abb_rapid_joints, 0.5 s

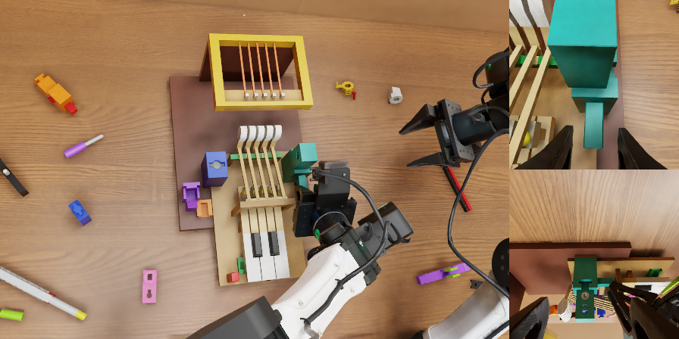R joints -12 121 116 -96 -28 72, 377 -251 188, -4 49 -87, -100 -6 1, 60. L joints -59 113 77 -30 -40 -55, 318 -81 105, 72 4 -70, 6 -100 1, 32. Camera 140 206 860, 27 -23 -93, -6 -97 23
T_ROB_R: MoveAbsJ [-12.0,120.9,116.1,-95.6,-28.5,72.2], vmax, fine, tool0;
T_ROB_R: g_MoveTo 60.1;
T_ROB_L: MoveAbsJ [-59.5,112.7,77.1,-30.0,-39.9,-55.0], vmax, fine, tool0;
T_ROB_L: g_MoveTo 31.7;

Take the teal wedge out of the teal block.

T_ROB_R: g_MoveTo 60.5;
T_ROB_L: MoveAbsJ [-57.7,114.6,76.1,-26.0,-38.6,-52.3], vmax, fine, tool0;
T_ROB_L: g_MoveTo 31.4;
